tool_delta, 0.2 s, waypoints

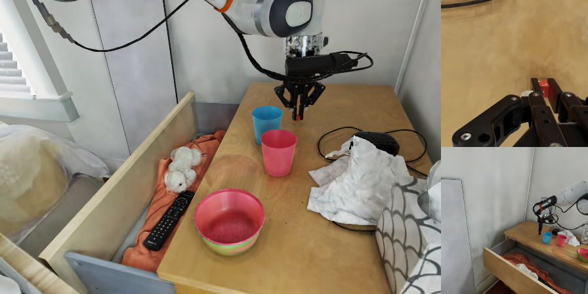R 182 375 673, 0 100 -4, -100 0 -4, 15. Camera 405, -5 57 82, 100 9 0

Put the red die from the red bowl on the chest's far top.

R496494513500495503486
